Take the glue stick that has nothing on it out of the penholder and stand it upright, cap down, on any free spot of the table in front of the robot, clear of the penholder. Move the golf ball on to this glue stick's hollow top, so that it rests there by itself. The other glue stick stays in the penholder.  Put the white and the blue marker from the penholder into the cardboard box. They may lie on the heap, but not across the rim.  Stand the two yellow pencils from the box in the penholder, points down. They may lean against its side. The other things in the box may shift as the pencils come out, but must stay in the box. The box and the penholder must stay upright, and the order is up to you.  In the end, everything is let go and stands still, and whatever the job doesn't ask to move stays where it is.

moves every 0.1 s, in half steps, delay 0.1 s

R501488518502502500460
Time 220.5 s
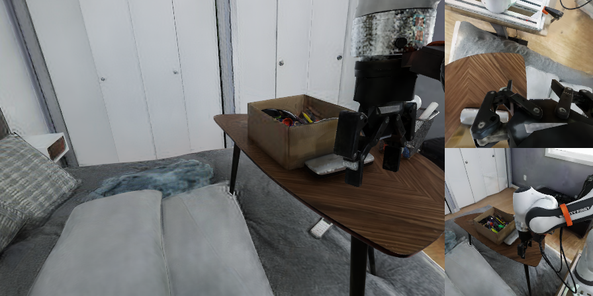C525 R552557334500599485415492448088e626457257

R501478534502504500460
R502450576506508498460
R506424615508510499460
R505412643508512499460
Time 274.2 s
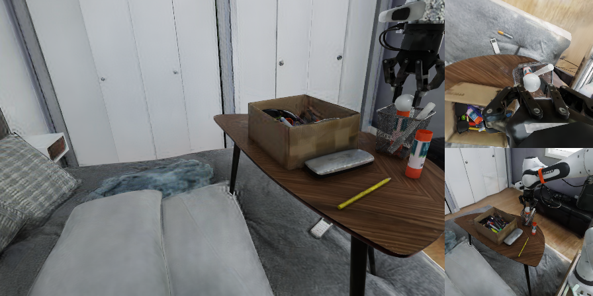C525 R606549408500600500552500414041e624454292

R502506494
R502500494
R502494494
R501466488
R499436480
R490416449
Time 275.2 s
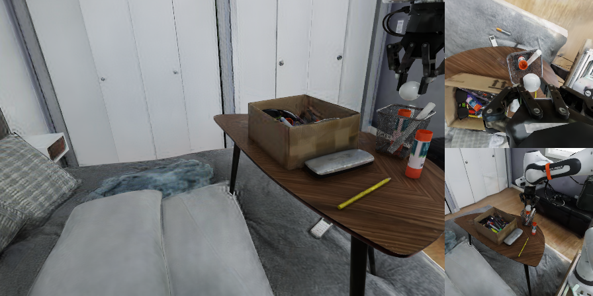C525 R601539398499600499551500414041e630454283

R469470347
R481476376
R491480407
R504482444
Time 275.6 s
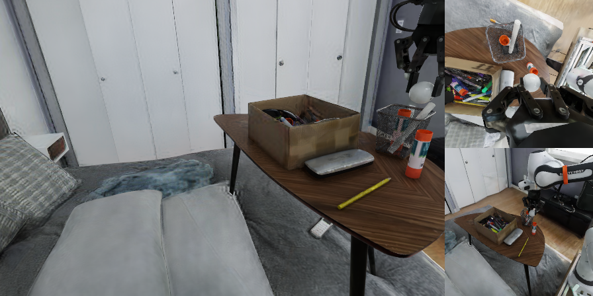C525 R594536379499600499552500414041e639457269

R510486469
R515486485
R515486493
R514486495
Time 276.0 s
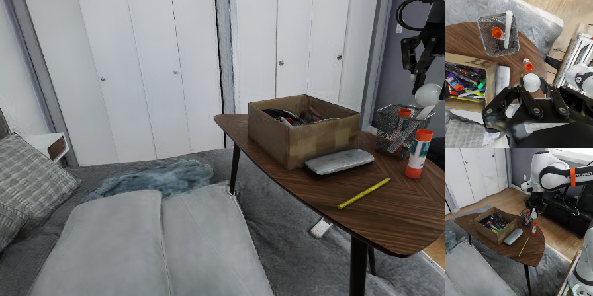C525 R593536374497600500552501414041e643459264

R512486495
R510486497
R508486499
R504488500
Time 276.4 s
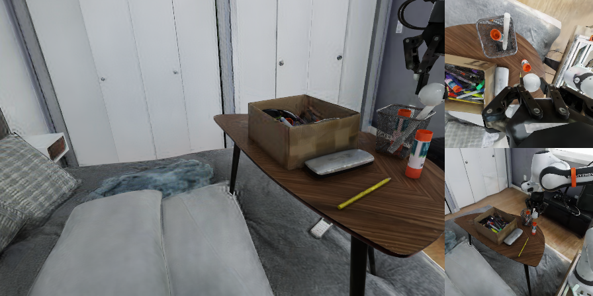C525 R595535374500600500552500414041e643459263

R502492502
R500496504
hold
hold
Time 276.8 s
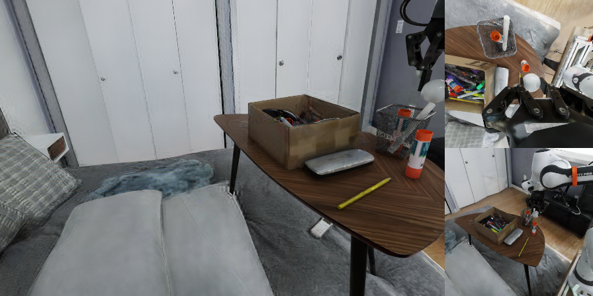C525 R595534373500600500552500414041e643459263

hold
hold
hold
hold
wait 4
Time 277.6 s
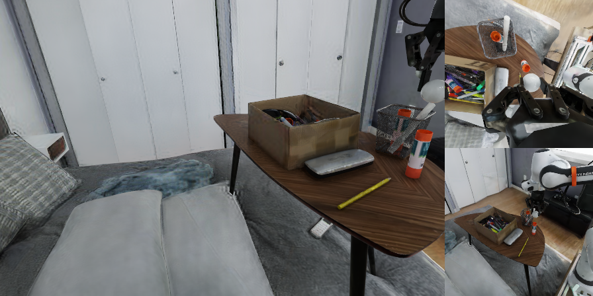C525 R595534374500600500552500414041e642459263

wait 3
R502510500
R504518502
R510542507
R513562513
R513574513
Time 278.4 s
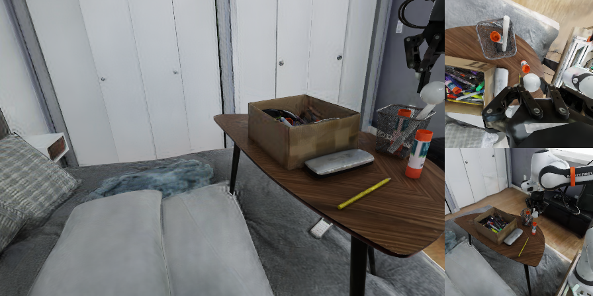C525 R596536374501600499551499414041e642459264

R509578511
R506568506
R504556504504496504490
R502542502504496504490
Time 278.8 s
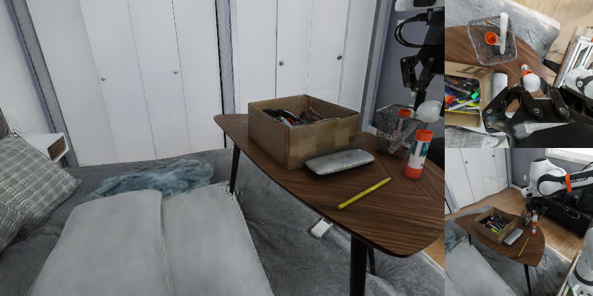C525 R597545375502600498551497414041e641458267

R502534502504496504490
R502526502504496504490
R502522504504496504490
R502518504504496504490
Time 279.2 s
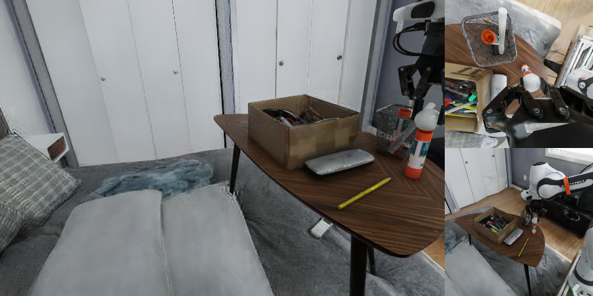C525 R597548375501600497551497414041e640457267

R502516504504496502490
R502514504504496502490
R502514502506496502490
R502512502
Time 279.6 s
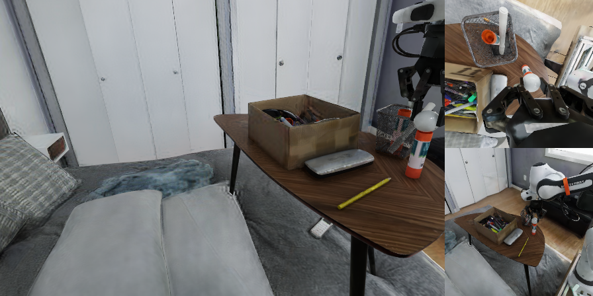C525 R597549376501600498551498414041e640457267

R502508498
R502504496
R502504494
R502504494
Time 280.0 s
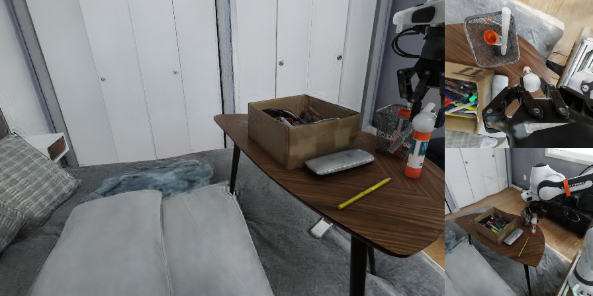C525 R597550376500600500552500415041e641458267

R502504494
R500504496
R500504496
hold
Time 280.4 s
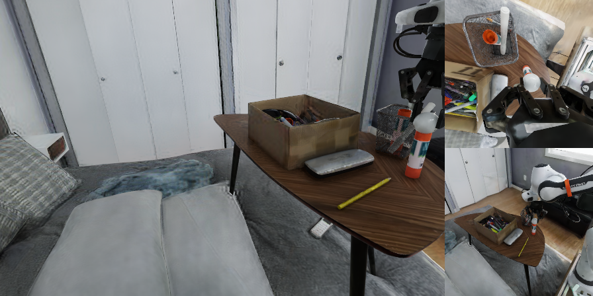C525 R597550376500600500553500415041e641458266

hold
hold
R500504500498502500521
R500504500498502500521
R500504500498502500521
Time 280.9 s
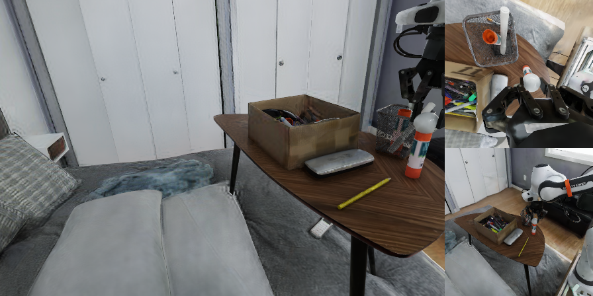C525 R597550376500600500553500415045e641458266

R500500502498502500514
R498492506500502500505
R497490508
R497490508
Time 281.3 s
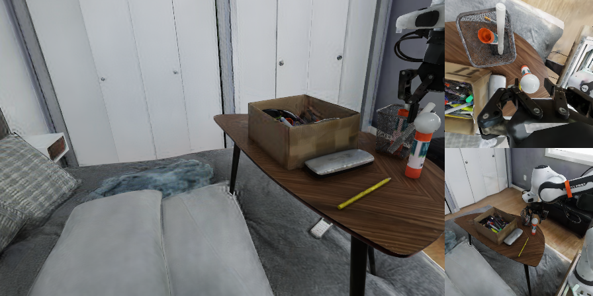C525 R597552375500600499552499415062e641458266

R497490508
R498492506
R498496504
hold
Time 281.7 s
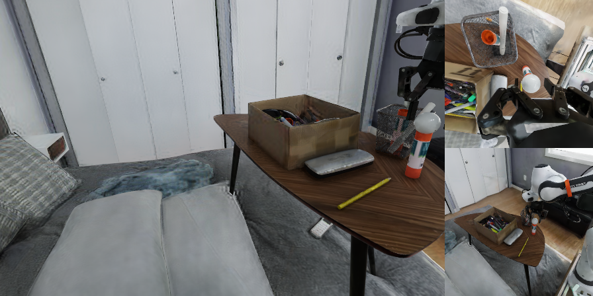C525 R597551376500600500552500415062e641458266

hold
R498490498
R496480496
R496454494
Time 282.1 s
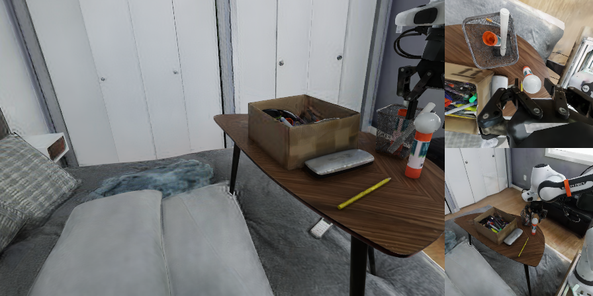C525 R598550376500600500552500414062e641458267

R497432492
R509422511500506496500
R522422530503514492500
R547444564505528486466
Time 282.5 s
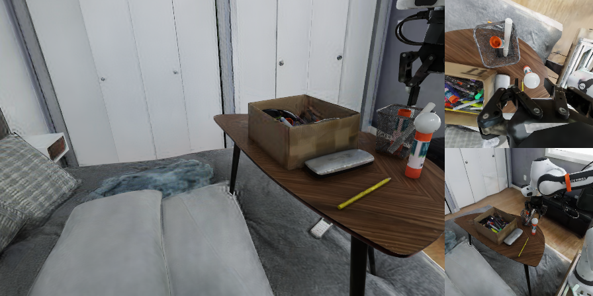C525 R598542378501600501550500414062e640457267

R569466595506540478466
R582494612504546470468
R583514622504546468479
R567522603502536472489
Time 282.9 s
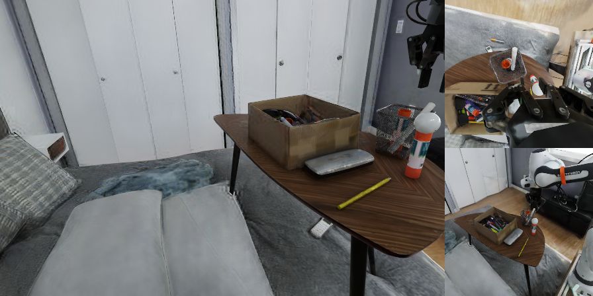C525 R606536390508600504533501406035e635455272

R552522586504528478500
R534512555503516486500
R524502532503508492500
R517494517504504494500
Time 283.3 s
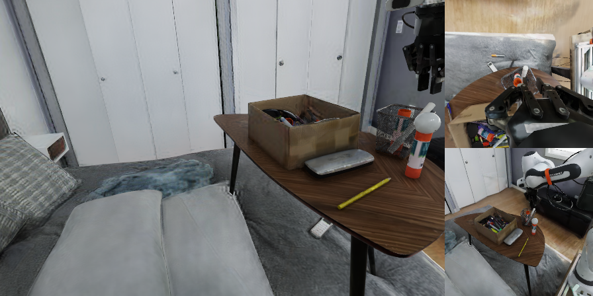C525 R612540401518598502520498402028e626453283

R513492509
R512492505
R512494503
R510496503
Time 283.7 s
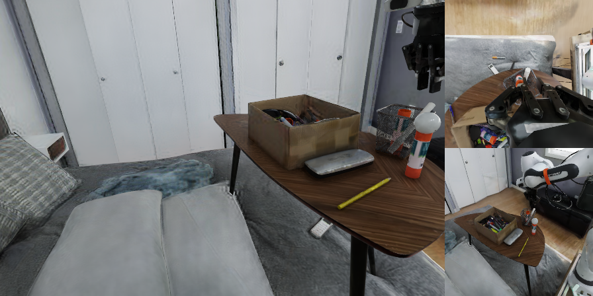C525 R613540402520598502518499402028e625453285

R506496500
R502498498
hold
hold
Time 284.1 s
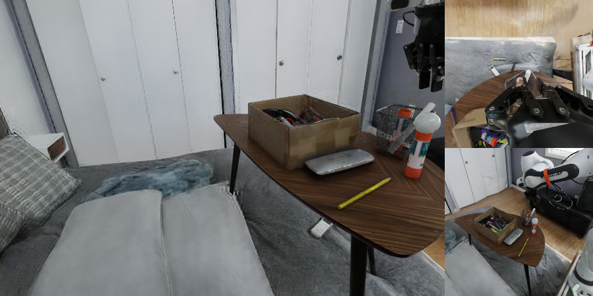C525 R614539403521598503518499402028e625453285

hold
R498502496
R498502496
R498504496
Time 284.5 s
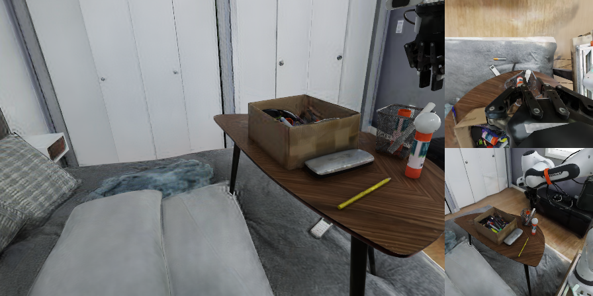C525 R614539403521598504518500402028e626453284

R498504496
hold
hold
hold
hold
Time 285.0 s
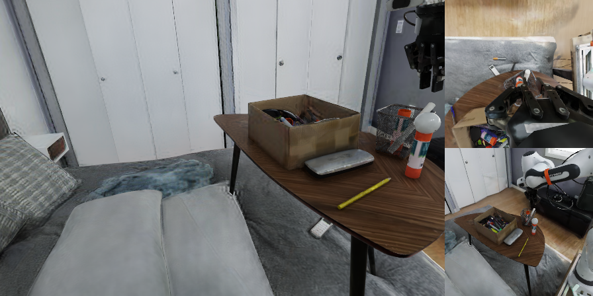C525 R614539402520598503518500402028e626453284

hold
R504510502500498500500
R510520505
R518538507500494500500
R525552510498492500500
R523554508498492500500
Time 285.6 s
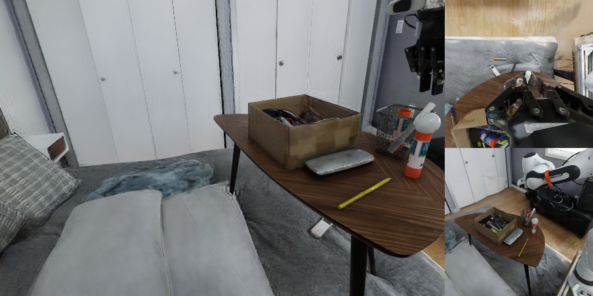C525 R615542403520598505519501402028e626453284

R520550507498494500500
R513538509
R509528509
R509518511
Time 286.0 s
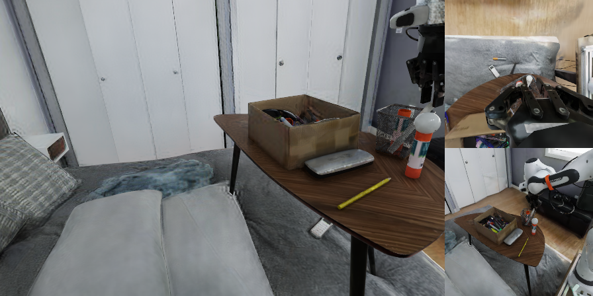C525 R617548403519598505520501402028e626453285

R509510511
R509508511
R509506509
R509506509
R507506509
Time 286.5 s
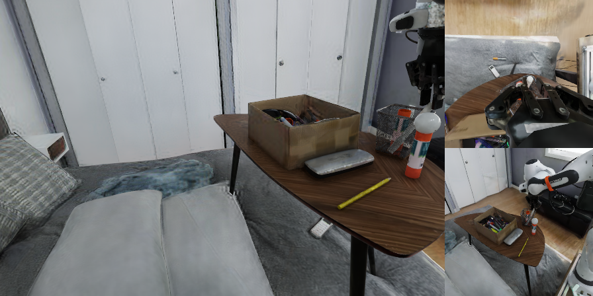C525 R617549403519598505520501402028e626453285

R507506509
R505502508
R504500506498500500472
R502496506498500500472
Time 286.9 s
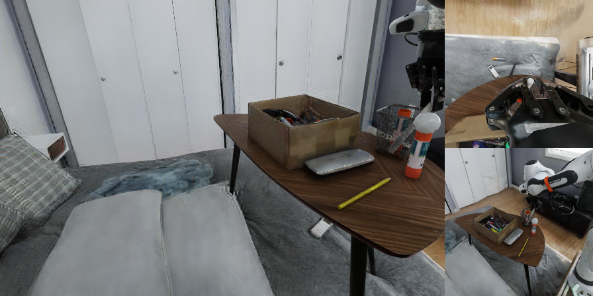C525 R618551403520598505522500402027e626453286

R500494504498500500474
R498496502498500500484
R496498498498502502488
R496498496498502502488
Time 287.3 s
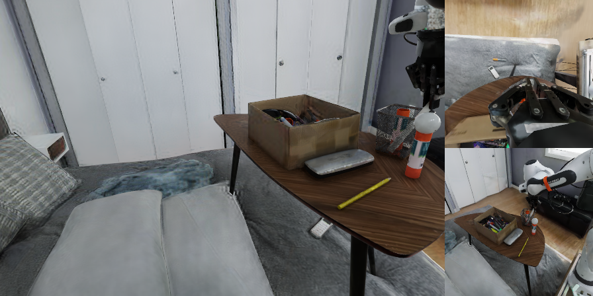C525 R619550405521598505522500403012e625453287

R496498494498502502488
R498498494
R498498494
R498500496
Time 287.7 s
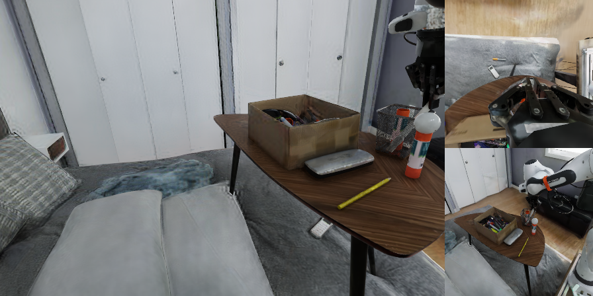C525 R619550404520598504522500402012e625453287

hold
R498492496
R500484494
R501452492
R499420492
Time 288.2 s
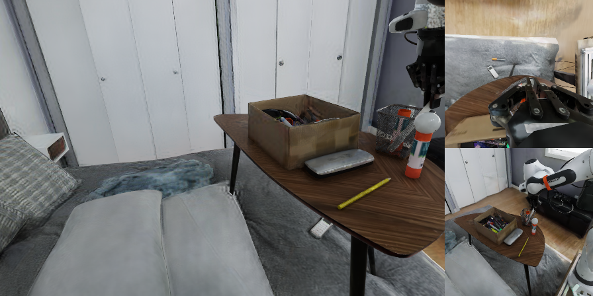C525 R619549404520598503521499402012e625453287

R497378490
R495350490
R491332491
R488328493
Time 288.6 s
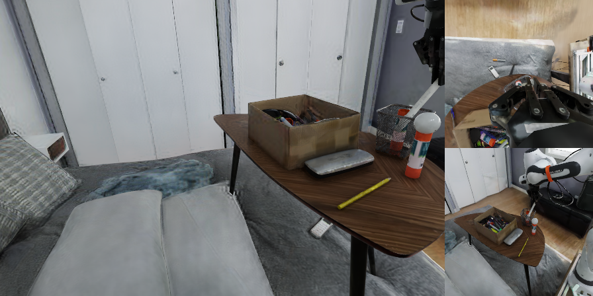C525 R619533403521598503521498402012e626453284

R466366499509518509490
R445406508515536515490
R415468514520562522490
R395510516524580528490
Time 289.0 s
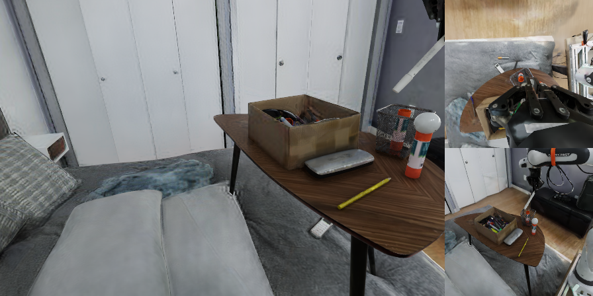C525 R614513403515599506511504401012e627453281

R382538519528592530490
R378552523532598532490
R378558521534600535490
R380558517535600537490
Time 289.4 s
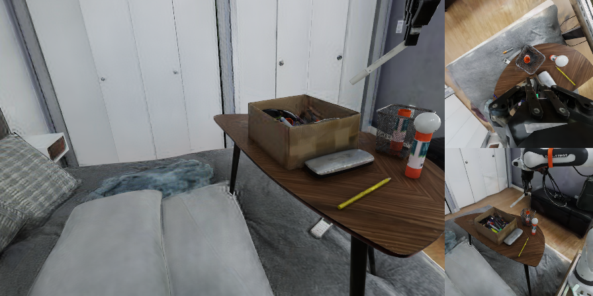C525 R596516407504599514467515407012e625453281

R383554513535600537490
R385552510537600539490
R385550508537600539490
R389550508537600539490
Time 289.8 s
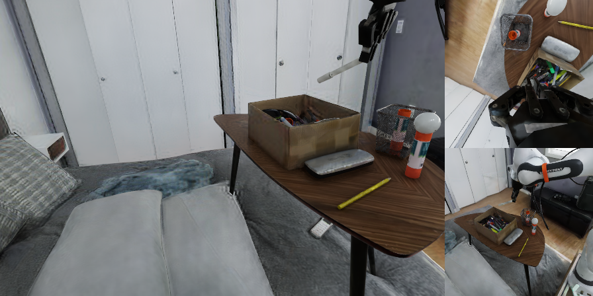C525 R576524411497595530423517438012e622453280

R399550509536596535490
R431540507526570524490
R435542513526566524490
R457530515521548518490
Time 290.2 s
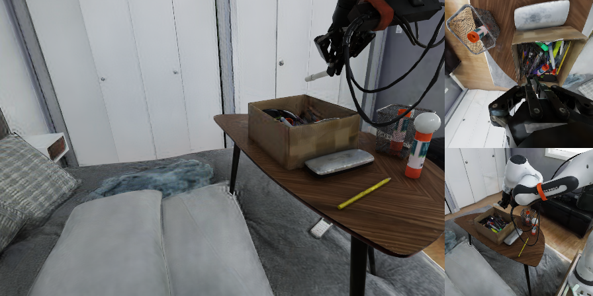C525 R561530411499590544402509480012e617453279

R456560521519540515490
R456592523517534513490
R466624526513522509490
R474644524508512507490
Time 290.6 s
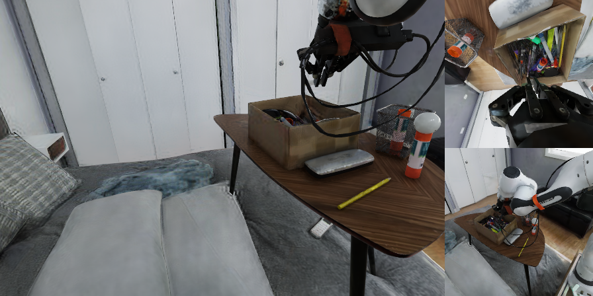C525 R554538414503586551400502502012e613453284

R483628519506504504490
R489602511
R490564503
R488538497
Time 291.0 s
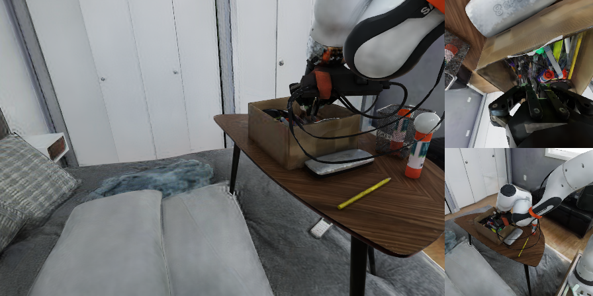C525 R553557417504586552400501506012e608454294

R488516493
R489506491
R489504489
R491504489
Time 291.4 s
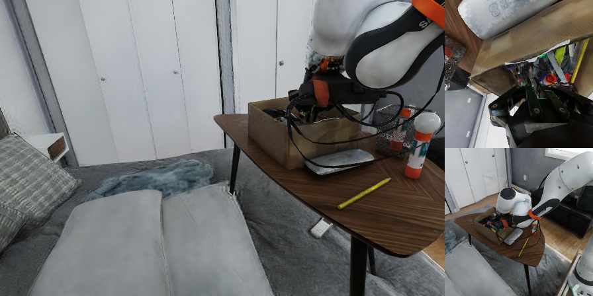C525 R553559418504585552400501506012e607454297

R491504489
R495506490
R499504492
R500500494
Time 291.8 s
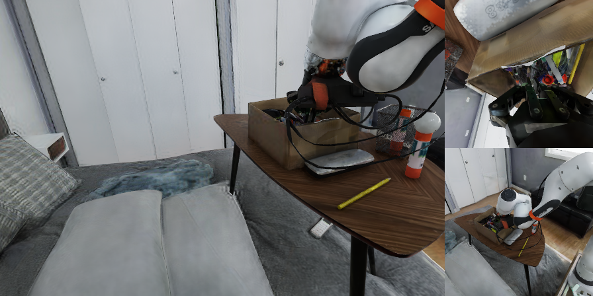C525 R551560417503585553400500505012e607454297

R502498496
R502496498
R502496498
R502496498
R502496498
R502496498
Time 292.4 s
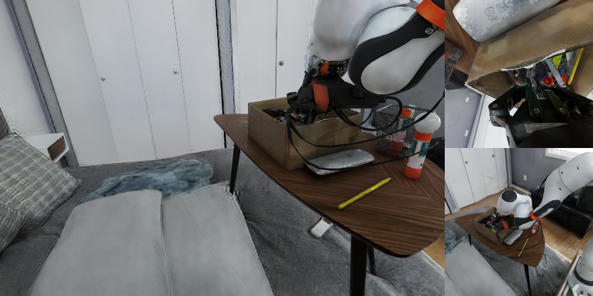C525 R551560417502584554400500505012e607454296

hold
hold
hold
hold
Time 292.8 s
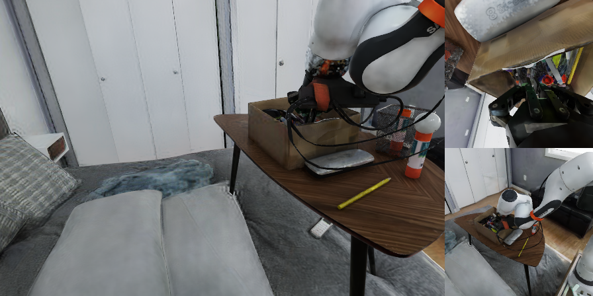C525 R551560417502584554400500505012e608454296

hold
R500502500498500500514
R500502500498500500512
R500502500498500500512
hold
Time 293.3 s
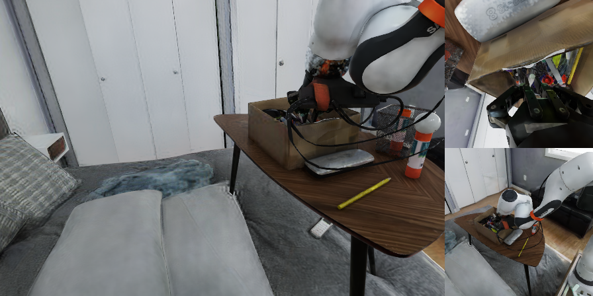C525 R551560417502584554400500505022e608454296

hold
hold
hold
hold
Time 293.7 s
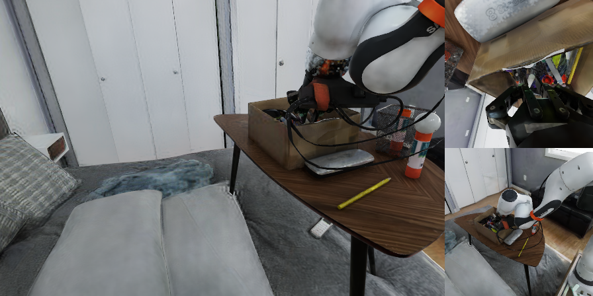C525 R551560417502584554400499505025e608454296

hold
hold
hold
R500484498494498500500
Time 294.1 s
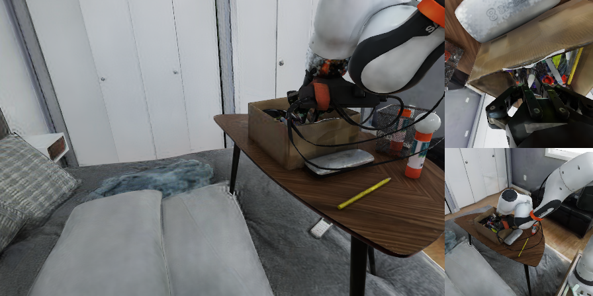C525 R552560417502585553400500505025e608454296

R500466494488494499500
R499432492474486500489
R493402489464480501489
R474412500449470510492
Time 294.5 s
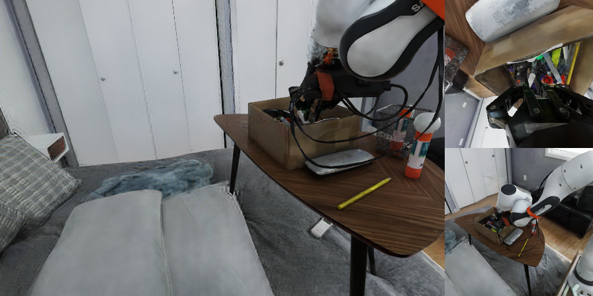C525 R552557415501590544400500502018e608454295

R457434513440462520500
R442468530434458527500
R432494549432456529500
R427512565430456529500
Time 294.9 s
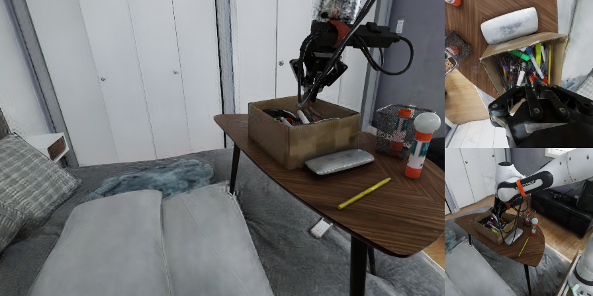C525 R548545412485598513402487485013e608455298

R424520577428458529500
R428524581428460527500
R438520586440466524500
R447504594456474521500
